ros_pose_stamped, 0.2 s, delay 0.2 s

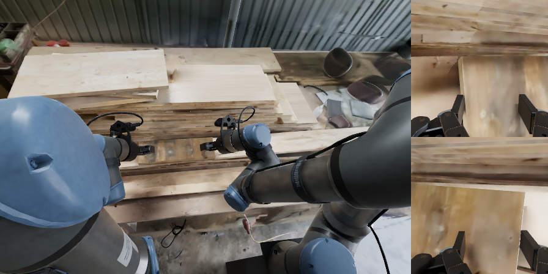R 451 -80 131, 39 36 -85, 21 -93 -30, 62. L 448 187 128, 44 -30 -85, -7 -95 30, 62. Camera 25 43 849, 55 -13 -82, -10 -99 9
right_pose: {position: {x: 0.4514, y: -0.0801, z: 0.1306}, orientation: {x: -0.959, y: -0.070, z: -0.214, w: 0.173}}
right_gripper: {position: 0.0620}
left_pose: {position: {x: 0.4480, y: 0.1866, z: 0.1276}, orientation: {x: 0.961, y: -0.001, z: 0.227, w: 0.157}}
left_gripper: {position: 0.0623}

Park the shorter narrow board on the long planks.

right_pose: {position: {x: 0.4512, y: -0.0791, z: 0.1211}, orientation: {x: -0.958, y: -0.071, z: -0.214, w: 0.177}}
right_gripper: {position: 0.0616}
left_pose: {position: {x: 0.4473, y: 0.1849, z: 0.1184}, orientation: {x: 0.960, y: -0.004, z: 0.227, w: 0.162}}
left_gripper: {position: 0.0616}
